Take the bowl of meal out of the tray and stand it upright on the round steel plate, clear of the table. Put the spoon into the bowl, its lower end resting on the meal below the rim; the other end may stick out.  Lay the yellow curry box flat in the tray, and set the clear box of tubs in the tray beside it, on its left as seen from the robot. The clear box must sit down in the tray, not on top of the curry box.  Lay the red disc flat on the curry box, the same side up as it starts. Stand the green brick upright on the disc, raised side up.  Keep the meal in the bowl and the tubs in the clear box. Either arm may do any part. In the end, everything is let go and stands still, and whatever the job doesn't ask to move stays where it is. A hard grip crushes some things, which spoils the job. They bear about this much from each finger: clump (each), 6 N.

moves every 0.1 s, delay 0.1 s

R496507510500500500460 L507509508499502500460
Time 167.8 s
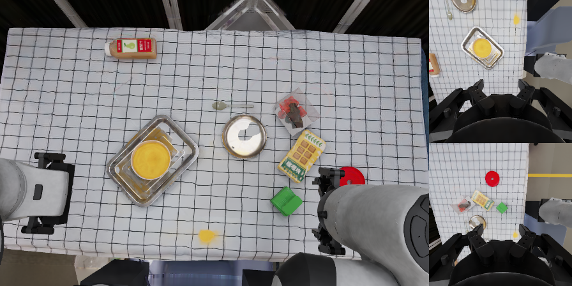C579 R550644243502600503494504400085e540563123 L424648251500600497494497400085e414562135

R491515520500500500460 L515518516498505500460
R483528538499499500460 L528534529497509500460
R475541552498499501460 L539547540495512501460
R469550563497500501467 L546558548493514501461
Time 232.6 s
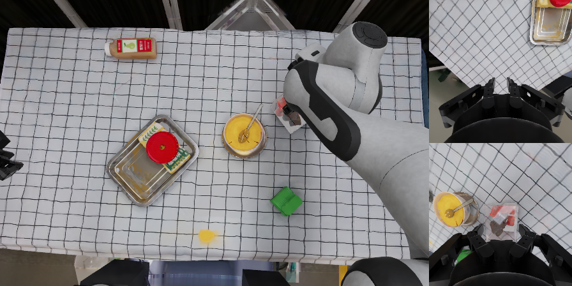C579 R560704312486598489581518555085e561581217 L372682271500600499572499430030e412555181

R492502499
R492504499
R494507499
R496510498
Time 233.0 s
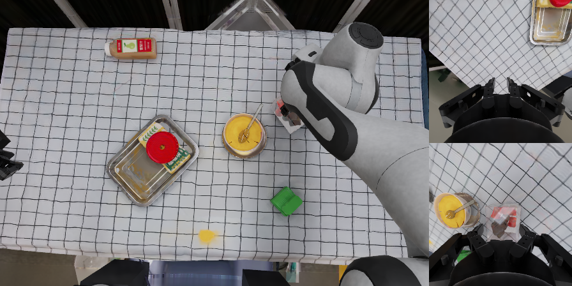C579 R558705313486598489581518556085e561581217 L372682272500600499572499430030e412555181

R497512497
R498513497504500497500
R499512498506500494500
R499511498507500492500
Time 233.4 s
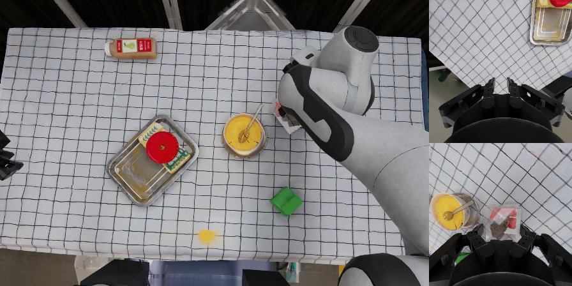C579 R558707312487599490581516556085e561582218 L372682272500600499572500430030e412555181

R500510498507500491500
R502508497507500491500
R503506496507500491500
R504502495506500493500
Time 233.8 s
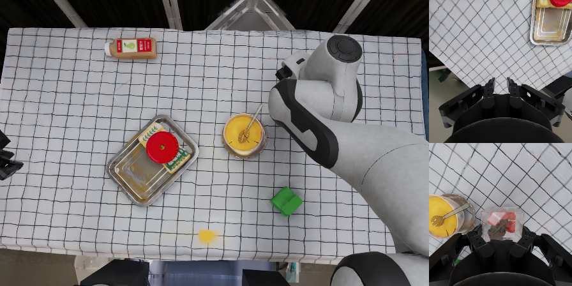C579 R557711314495600495582507557085e559582218 L372682272499600499572500430030e412555181

R504499494504500495500
R505496493503500497460
R505494493503500498460
R505494493502501498460
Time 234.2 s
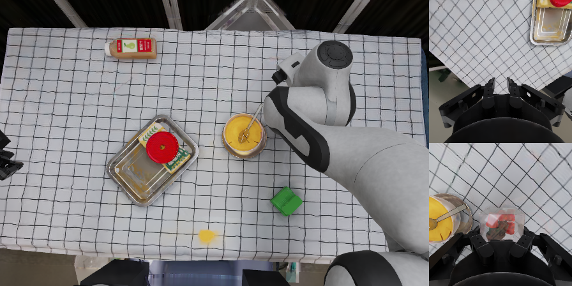C579 R557713314498600498582503557079e557582219 L372682272499600499572500430030e412555181

R504495493502500498460
R503495494502500499460
R501495496501500499460
R500496497
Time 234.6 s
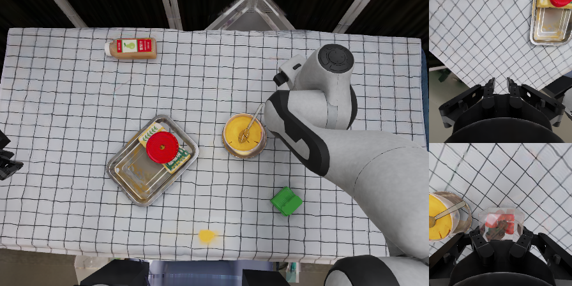C579 R558712313500600499582501557077e557580218 L372682272499600499572500430030e412555181

R500498499
hold
R500502501
R500494501
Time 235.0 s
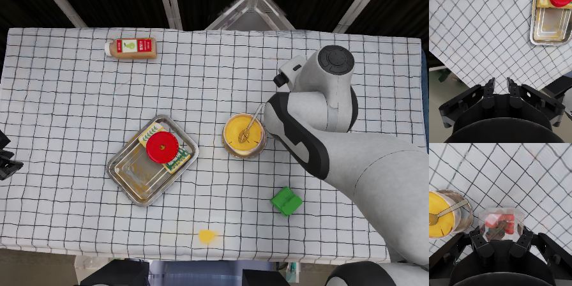C579 R558711312500600500582500557077e556578216 L372682272499600499572500430030e412555181

R499485500
R499469500
R499456499
R498446497
R496441495
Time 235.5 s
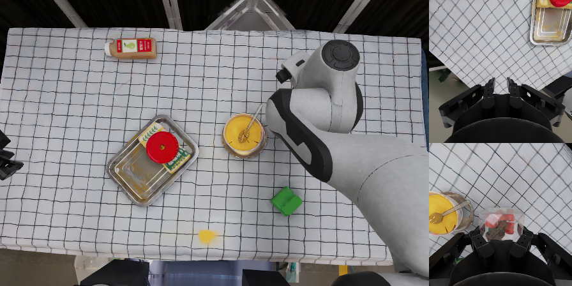C579 R559702313502600502582497557077e555575212 L372682272499600499572500430030e412555181

R493440493498500503490
R492442493498499503490
R474455486497498503490
R456467479497496503490
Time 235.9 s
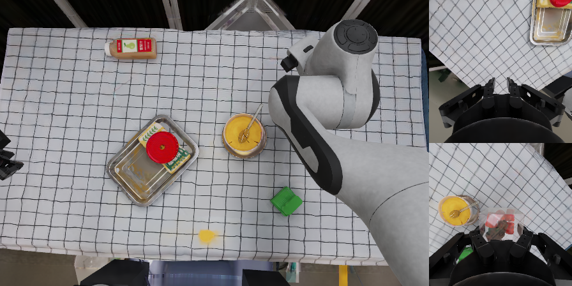C579 R558686313503600502583497555077e552569206 L372682272499600499572500430030e412555181

R432481470497495503490
R417490462497495503490
R408494457497496502490
R407494456498496502490
